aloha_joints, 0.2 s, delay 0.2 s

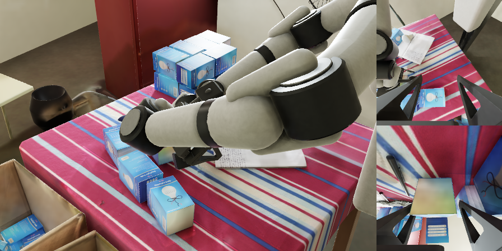R joints -53 -12 -81 -54 -61 13 -70, 532 103 51, 48 -24 -84, 47 88 1, 87. L joints -53 84 -65 -100 32 -43 -82, 305 235 228, -31 -67 -68, -85 52 -12, 74. Camera -67 836 755, 47 -68 -56, -82 -57 0
[-0.927, 1.466, -1.127, -1.739, 0.565, -0.744, -1.423, 0.83, -0.916, -0.206, -1.409, -0.938, -1.061, 0.230, -1.225, 0.97]

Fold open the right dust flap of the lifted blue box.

[-0.929, 1.456, -1.127, -1.746, 0.564, -0.737, -1.425, 0.82, -1.062, -0.104, -1.424, -1.202, -0.971, 0.305, -1.374, 0.98]
